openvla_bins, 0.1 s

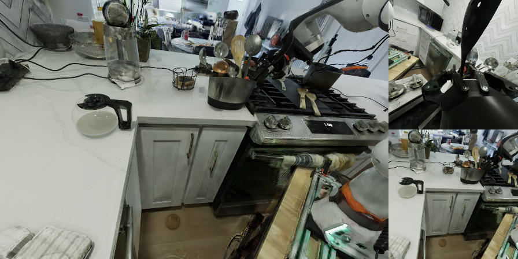R 285 -238 680, -71 51 -48, -64 -76 13, 43. Camera 379, 15 -76 -63

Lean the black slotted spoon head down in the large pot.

128 128 128 128 128 128 124
